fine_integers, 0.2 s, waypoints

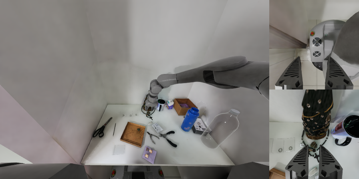R 466 -123 56, 27 0 -96, 1 -100 0, 47. L -53 224 -292, 18 0 -98, 0 -100 0, 119. Base. Camera -114 23 631, 87 0 -50, 0 -100 0
46556,-12327,5606,-31080,-81,-4322,4696,-5262,22424,-29175,-31270,-42,-2824,11912,0,0,0

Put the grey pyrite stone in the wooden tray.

46566,-11916,5342,-31058,-4,-4331,4804,-5278,22411,-29182,-31273,-28,-2808,11912,-1,-3,0
